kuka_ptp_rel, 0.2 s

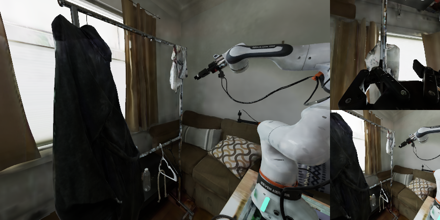R joints 38 -49 -41 -127 -5 143 -30, 525 -100 941, 79 33 -52, -39 92 -1, 68. Camera -32 646 862, 78 -60 -19, -61 -79 0

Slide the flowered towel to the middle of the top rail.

PTP_REL {A1 6.60, A2 -0.04, A3 -4.17, A4 7.58, A5 1.45, A6 -2.13, A7 -4.72}
GRIP(68.9)
